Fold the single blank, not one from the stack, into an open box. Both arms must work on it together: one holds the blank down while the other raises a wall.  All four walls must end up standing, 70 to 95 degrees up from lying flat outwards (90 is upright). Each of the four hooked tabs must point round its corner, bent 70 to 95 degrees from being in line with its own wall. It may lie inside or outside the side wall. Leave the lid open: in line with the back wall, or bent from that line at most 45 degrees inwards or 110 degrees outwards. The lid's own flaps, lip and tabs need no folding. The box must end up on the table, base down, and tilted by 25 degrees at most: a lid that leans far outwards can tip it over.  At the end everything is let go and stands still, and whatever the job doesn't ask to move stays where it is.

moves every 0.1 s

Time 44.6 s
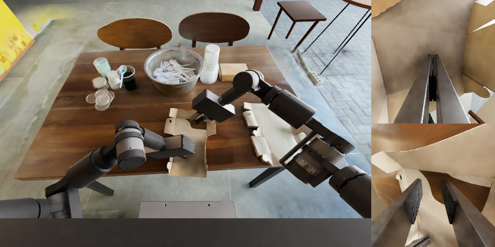C557 R511652351441581506580559492026e592593289 L502655309548587513588453491000e415620268 E500556

R502486499
R496486490500499497500
R490488481499500494500
R488489478499500493500
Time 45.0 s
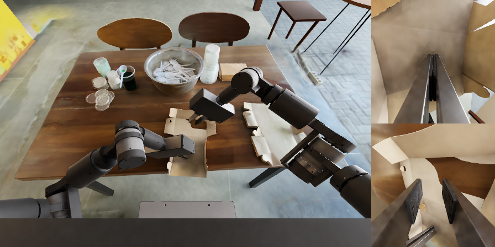C557 R509648346445583505583555491026e592592289 L502655309548587513588453491000e415620268 E500556

R488489478500499493500
R487496469501499497500
R486504459
R490513471
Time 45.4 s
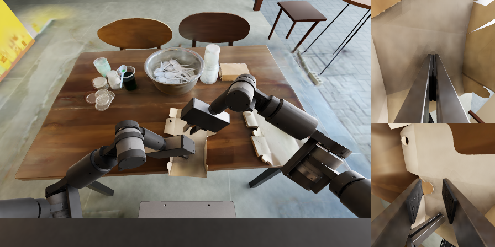C557 R502647331450586505586550492026e591596287 L502655309548587513588453491000e415620268 E500556

R492519485
R491515494
R489509498
R489503501
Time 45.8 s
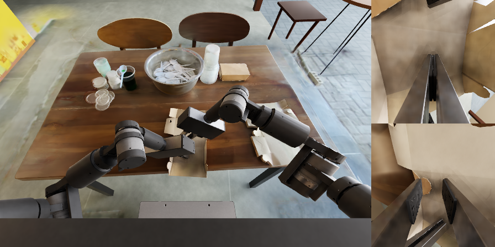C557 R499653329450587504586550492026e589599284 L502655309548587513588453491000e415620268 E500556

R487500501
R489498501
R491496500
R492495500
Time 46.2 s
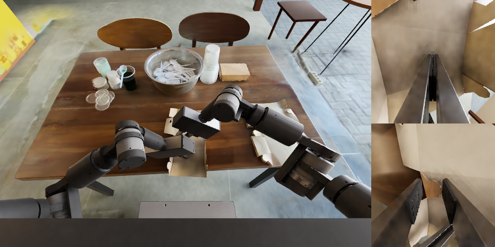C557 R495652329450587504586550492026e585597285 L502655309548587513588453491000e415620268 E500556

R492494500
R493493501e496490506
R492492501e496489506
R492492501
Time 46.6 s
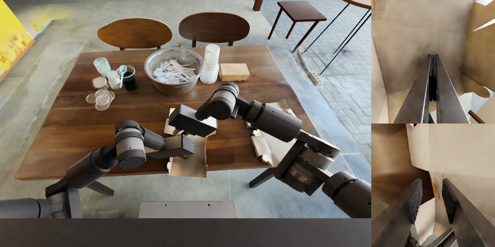C557 R491650330450587505586550492026e583594287 L502655309548587513588453491000e415620268 E500556

R491491501
R492493500
R493495500
R493497500
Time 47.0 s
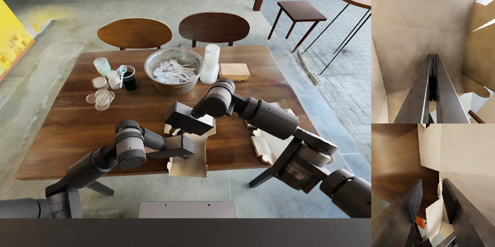C557 R488647330450587505586550492026e580592287 L502655309548587513588453491000e415620268 E500556

R494498500
R495498500
R495499500
R495500501
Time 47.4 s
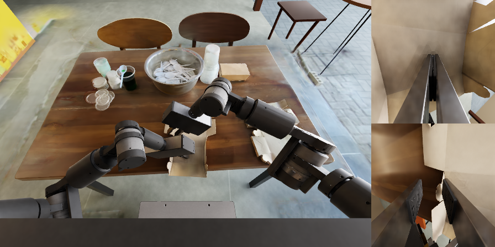C557 R486647330450587505586550492026e579591287 L502655309548587513588453491000e415620268 E500556

R496500500e497493503
R497499500e499493503
R498499501
R506498500
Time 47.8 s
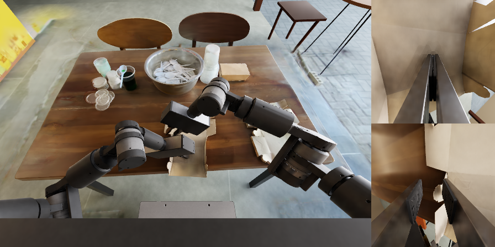C557 R485646330450587505586550492026e579589289 L502655309548587513588453491000e415620268 E500556

R514496499
R516484505
R517472511
R510481508
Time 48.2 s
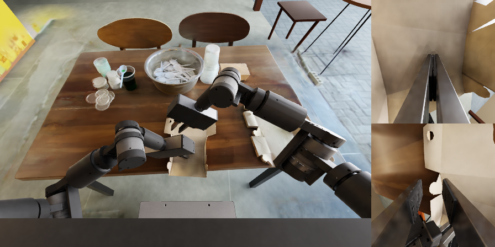C557 R491639333450586505586550492026e583588290 L502655309548587513588453491000e415620268 E500556

R502495502
hold
hold
hold
R514495508491513501540
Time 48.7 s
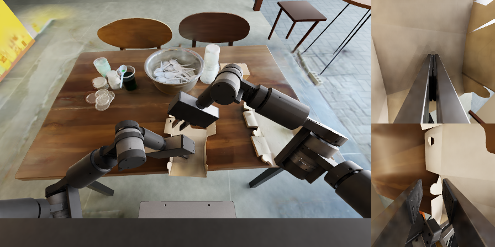C557 R493638333450586504585550487038e585587291 L502655309548587513588453491000e415620268 E500556

R528491517483525503540
R531491521482528504531
R529492520482528504514
R527494518481528504500
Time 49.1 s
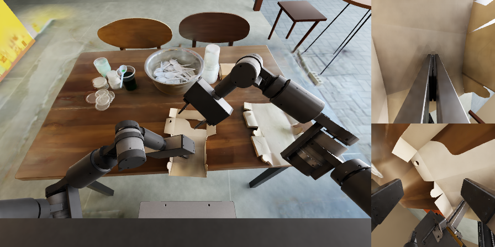C557 R505635341446584502567545441080e591587292 L502655309548587513588453491000e415620268 E500556

R526496517481527504500
R524498517482527503500
R522500516482528503500e506506498
R521502515481528504500e505508497
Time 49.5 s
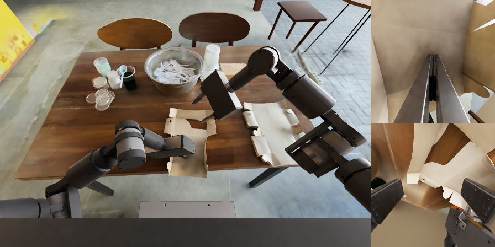C557 R515634348442581503531525409080e596588292 L502655309548587513588453491000e415620268 E500556

R520505515481528504500
R517506515482527504500
R516507514482527504500
R506514508490515502500
